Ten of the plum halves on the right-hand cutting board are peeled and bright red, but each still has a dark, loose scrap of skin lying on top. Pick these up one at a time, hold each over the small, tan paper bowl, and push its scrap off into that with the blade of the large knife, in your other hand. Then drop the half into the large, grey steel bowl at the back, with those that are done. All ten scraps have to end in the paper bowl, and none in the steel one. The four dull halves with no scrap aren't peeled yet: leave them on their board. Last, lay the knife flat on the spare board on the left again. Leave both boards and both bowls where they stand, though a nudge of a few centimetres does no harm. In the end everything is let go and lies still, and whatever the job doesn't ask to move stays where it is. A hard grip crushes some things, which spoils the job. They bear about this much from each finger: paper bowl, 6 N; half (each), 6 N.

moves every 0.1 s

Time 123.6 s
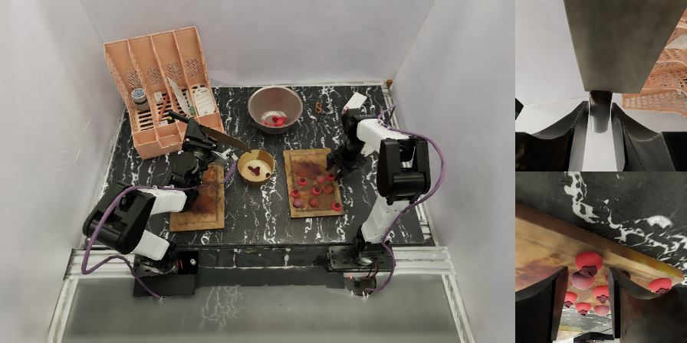C561 R568734377501600499554499416041 L449685396512495599469595509022

R500512503
R500512500499499501500
R500508500
R500506500
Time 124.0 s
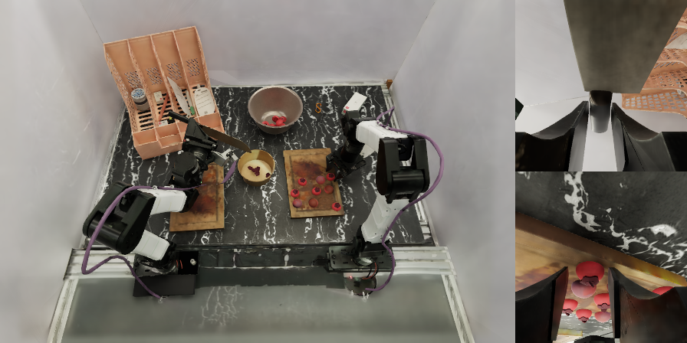C561 R568736377501600500554499416041 L449685396512495599469595509022

R499504500499499501495
R499502500499499501495
R499502499499499501495
R499502499499499501495
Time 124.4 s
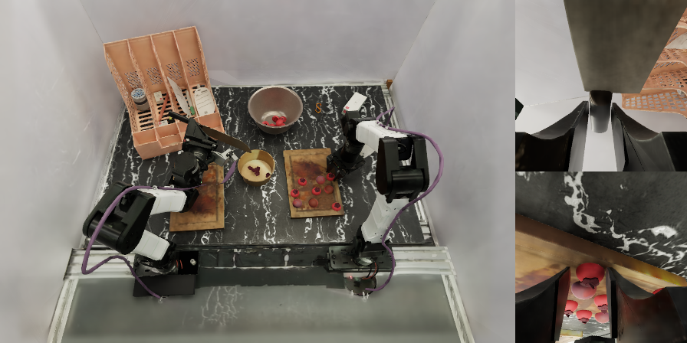C561 R568737377501600499554499416036 L449685396512495599469595509022

R499502499499499501495
R499501499500499501495
R499501500500499501495
R499500500500499501495
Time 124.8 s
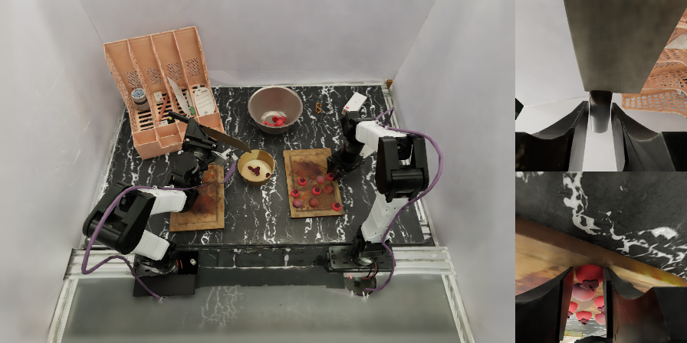C561 R568737377501600499554499416029 L449685396512495599469595509022

R499500499500499501495
R499500499500499500495
R499500499500500500495
R499500500500500500495
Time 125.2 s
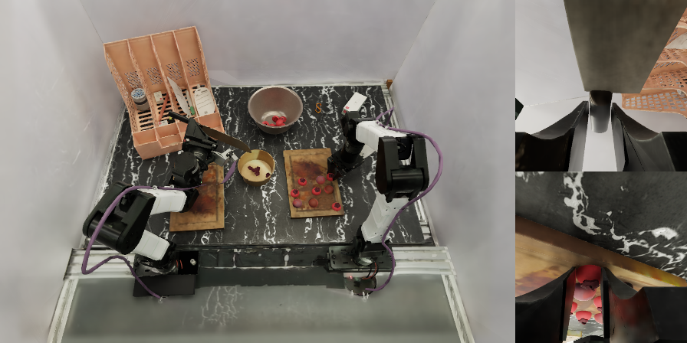C561 R568737377501600499554499416026 L449685396512495599469595509022

R499500499500500500495
R500500499
R500500499500500500508
R498490500500501500500
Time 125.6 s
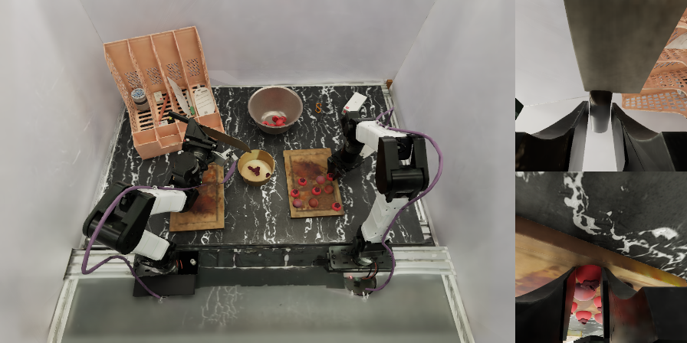C561 R568737377501600499554499416025 L449685396512495599469595509022

R498480500500502500500
R489464502499505501500
R481448505500507501500
R466442513501510503500
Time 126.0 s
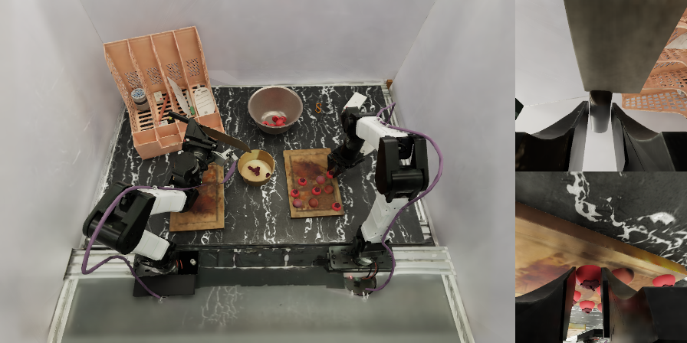C561 R566731378500600498551498414025 L449685396512495599469595509022

R453445512501511503500
R448459507498511504500
R449472505496512504500
R457484503495511503500
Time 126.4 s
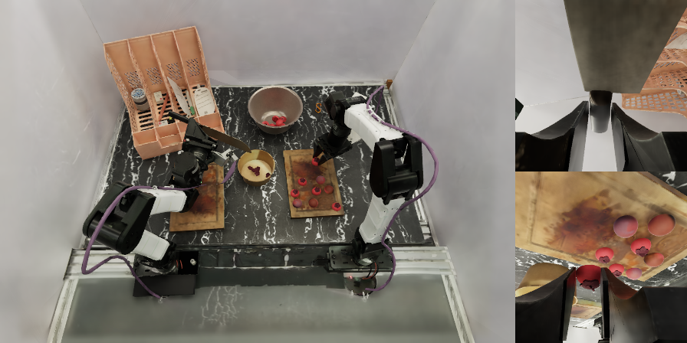C561 R551719383496600500547502412025 L449685396512495599469595509022

R458492505494511503500
R456493507495511503500
R452492510497510504500
R450492510497510504500
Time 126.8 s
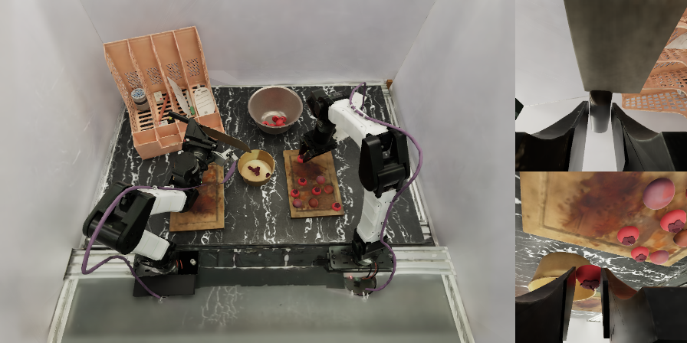C561 R539720385494600497541500409025 L449685396512495599469595509022

R450492508497510505500
R450492507497510505500
R464493504497508504500
R463493502497507504500
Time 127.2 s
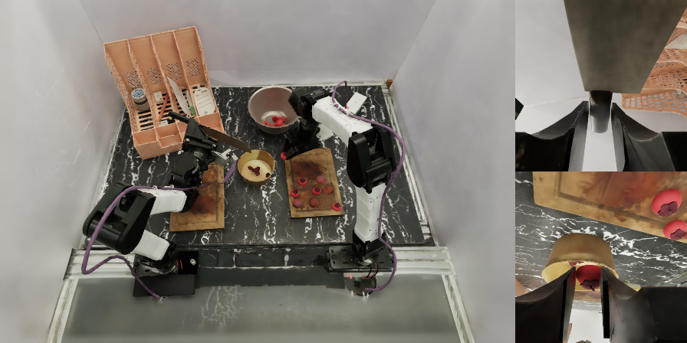C561 R525720388489599496536500407025 L449685396512495599469595509022

R460493502497507504500
R453492502497507505500
R460493500497505505500
R465493496497505505500
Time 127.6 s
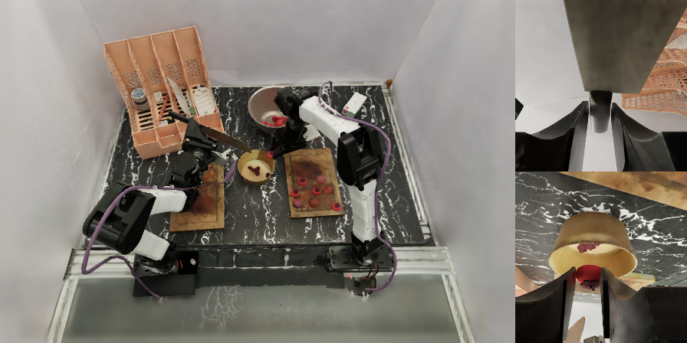C561 R514720388485599495534500406025 L449685396512495599469595509022

R471492496497506505500
R471491497498505505500
R470492498498504505500
R472492497498503505500
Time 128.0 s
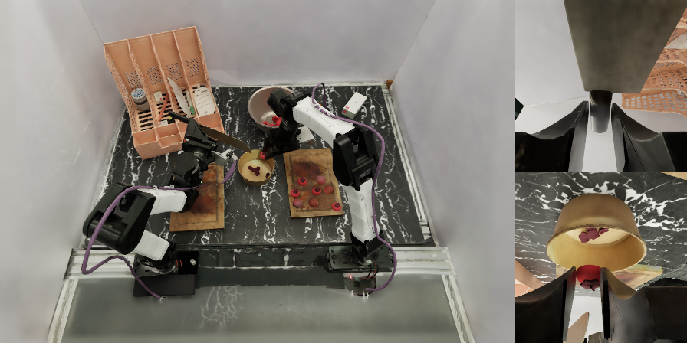C561 R508720387482598493531499405025 L449685396512495599469595509022

R476493498498503504500
R481493499499503504500
R482492500500503504500
R482492499500502504500
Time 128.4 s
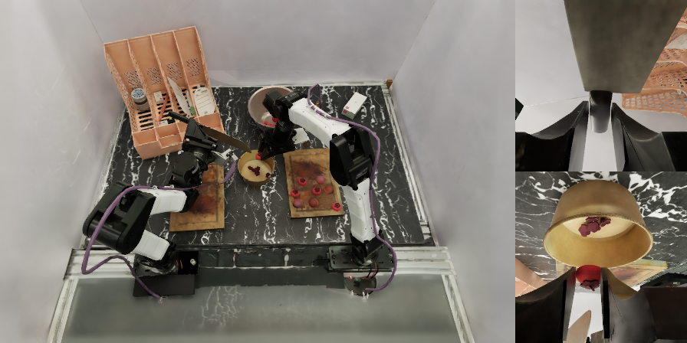C561 R504720387480598492530498404025 L449685396512495599469595509022

R483492500500502504500
R487493501500501503500
R491493502501501501500
R493493502
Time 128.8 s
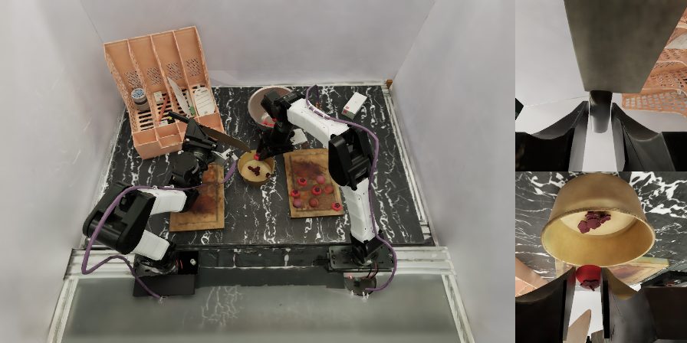C561 R503720386479597491529498404025 L449685396512495599469595509022

R493493502
R493493501
R493493502
R493493502
R493493501
R495494500
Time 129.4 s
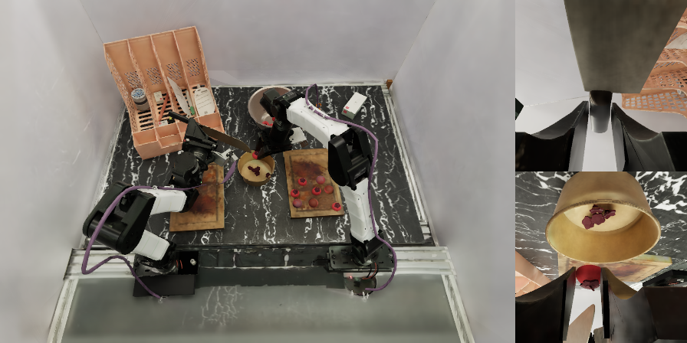C561 R501718387478597493529499404025 L449685396512495599469595509022

R498497498
hold
hold
hold
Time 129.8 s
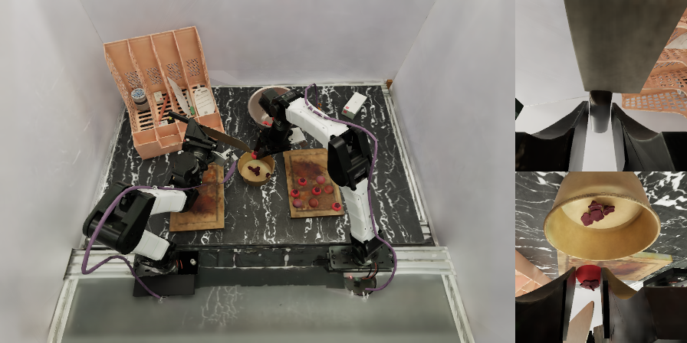C561 R501718387479597492529499404025 L449685396512495599469595509022

hold
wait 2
R496498498498500503500 L502501500
R492496495496499506500 L504502500500501500490
R490494493495499507500 L505502500
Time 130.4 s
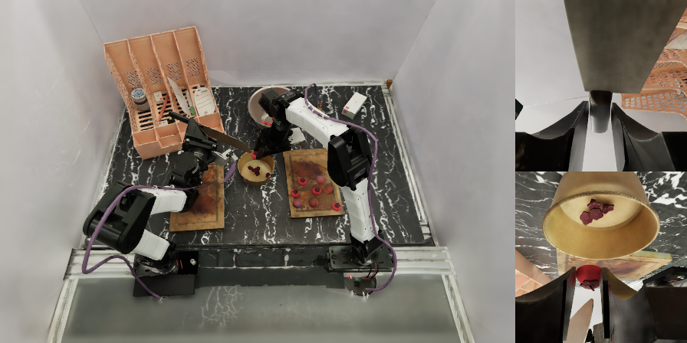C561 R500718386477597491529498404025 L449686396512496599469595508022

R489494492494499508500 L505501499500502500490
R489493492494499508500 L506498499
R489493491494499509500 L506497498
R489493491494499509500 L507497498
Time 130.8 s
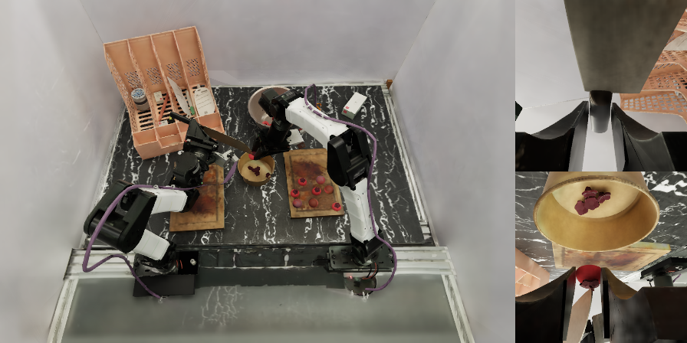C561 R498717385473595487529496404025 L450686396513496599469595508022

R488491491494499510500 L508497498501502499490
R487490490494499510500 L507498498
R487490490494499510500 L506498498500502500490
R487490490494499510500 L506498499
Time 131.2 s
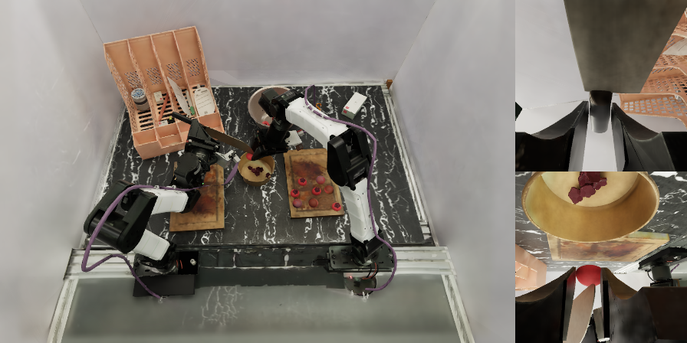C561 R496715383468593484530494405025 L451686396515496599471595508022

R487489490493499511500 L506498499500502501490
R489490491494499509500 L505498499
R491492493496499508500 L504498499
R500500500500500501500 L500498500501500502490
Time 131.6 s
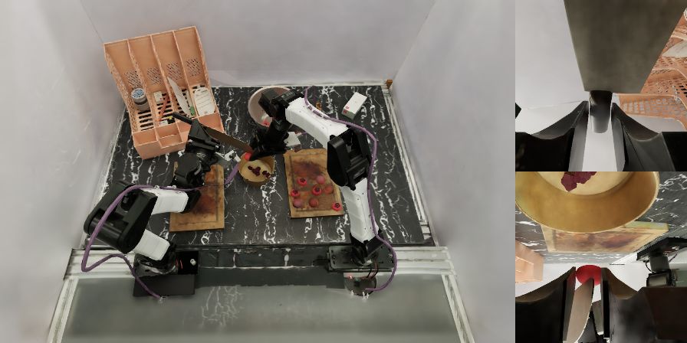C561 R494714382464591480531492405025 L452686396515496599472596509022

R506505505504500496500 L498498500
R507506506505500495500 L497497500
R511508509506501493500 L496498501501499502490
R512508509506501492500 L495497501501498502490
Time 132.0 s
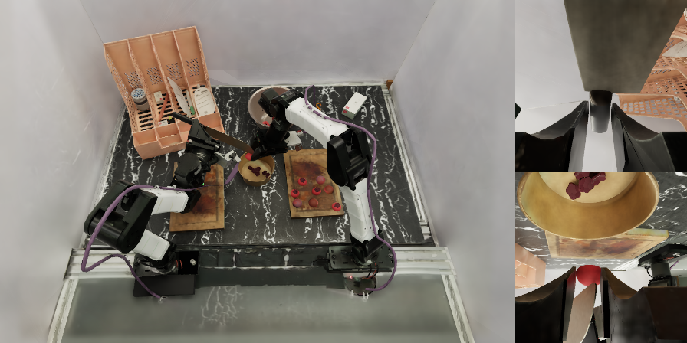C561 R496715383468593484530494405025 L452686396515496599472596509022

R511508509506501492500 L494497501501498502490
R511507509506501493500 L493497501501498502490
R510506508506501494500 L493497501501498502490
R510506508505500494500 L492496501501498502490
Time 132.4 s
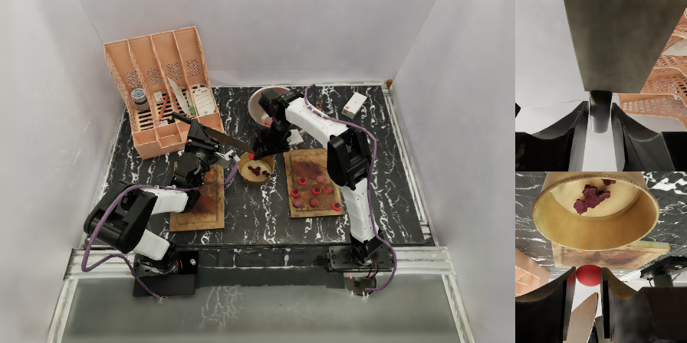C561 R499717385473596488529496404025 L451686396514496599472596508022

R510506508505500494500 L492496501501498502490
R509505507505500495500 L493496501501498502490
R506503505504500496500 L494496500501498502490
R504502503502500498500 L495496500
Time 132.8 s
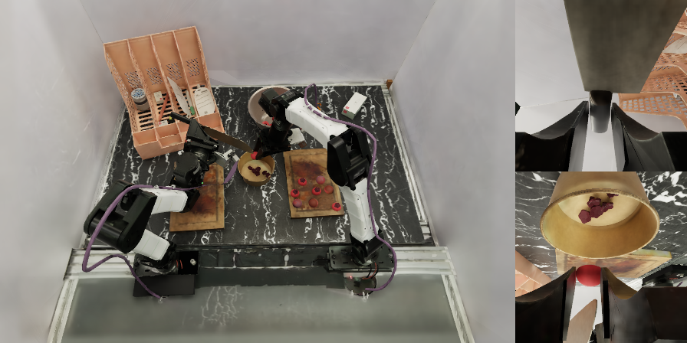C561 R500718386478597491529497404025 L450686396513496599472596508022

R502501502 L496496500
R502500502 L496496500
R501500502 L497496500
R501500502 L497496500
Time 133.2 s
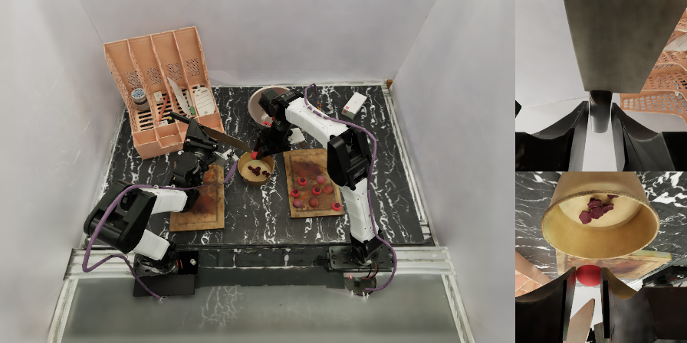C561 R500718386478597491529498404025 L449686396513496599470595508022

R501500502 L499496500
R502501501 L499497500
L500498500
hold
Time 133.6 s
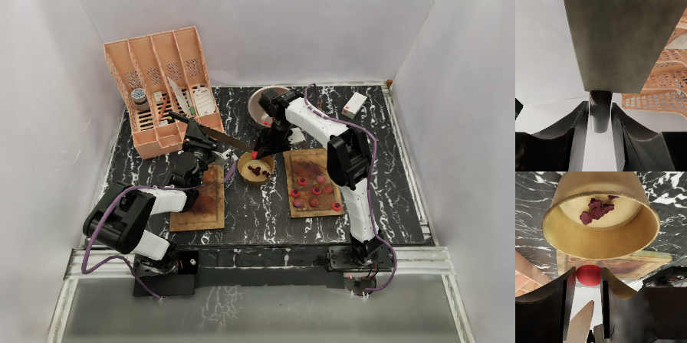C561 R501718386478597491529498404025 L449685396512495599470595508022

hold
R510496506503499500500
R520492511505499500500
R523483520512499501500
R524474528518498501500
R516464531524497502500
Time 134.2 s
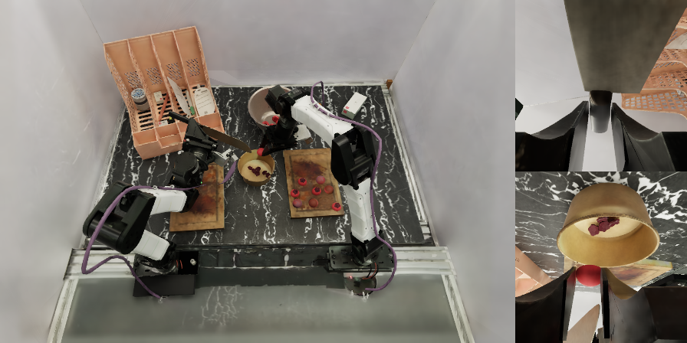C561 R506717391480598498529504404025 L449685396512495599469595508022

R506458532528496502500
R501460533529496502500
R500464535529497501500
R501468541528497501500
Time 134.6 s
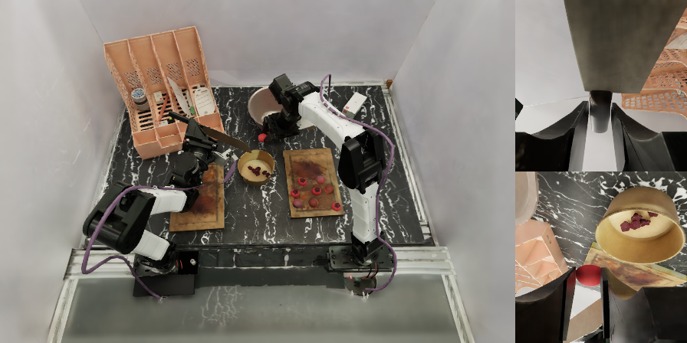C561 R507707400478596520531526409025 L449685396512495599469595508022

R503469546528497501500
R503473538523497501500
R507475544521498501500
R510476549519498502500
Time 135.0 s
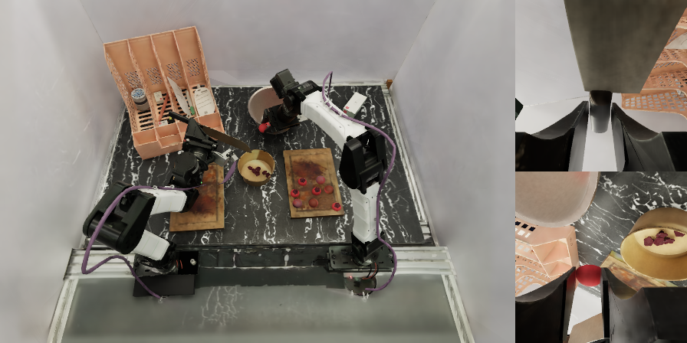C561 R508704408478591534533540415025 L449685396512495599469595508022

R511477552518498502500
R510489556517498502500
R509504553513498500500
R507511549511498500500
